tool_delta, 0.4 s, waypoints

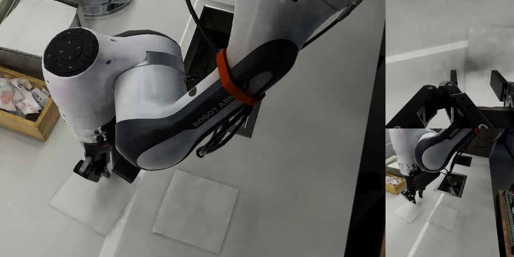R -144 877 360, 1 100 0, -49 0 -87, 48. Camera 907, 0 90 44, 100 0 0

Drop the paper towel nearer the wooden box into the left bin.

R502499524
